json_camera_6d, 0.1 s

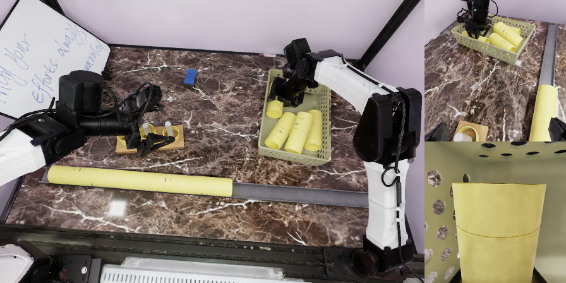R 223 -140 853, -22 25 94, 95 29 14, 52. L -115 -44 587, 82 -3 56, 33 84 -43, 90. Camera 724, 2 -46 -89
{"right": {"position": [0.223, -0.140, 0.853], "rotation": [0.240, -0.924, 0.299, 0.947, 0.291, 0.140], "gripper": 0.052}, "left": {"position": [-0.115, -0.044, 0.587], "rotation": [0.458, -0.545, -0.702, 0.331, 0.838, -0.434], "gripper": 0.090}}

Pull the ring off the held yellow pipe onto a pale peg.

{"right": {"position": [0.224, -0.148, 0.837], "rotation": [0.235, -0.926, 0.297, 0.947, 0.286, 0.143], "gripper": 0.011}, "left": {"position": [-0.115, -0.044, 0.587], "rotation": [0.458, -0.545, -0.703, 0.331, 0.838, -0.434], "gripper": 0.091}}
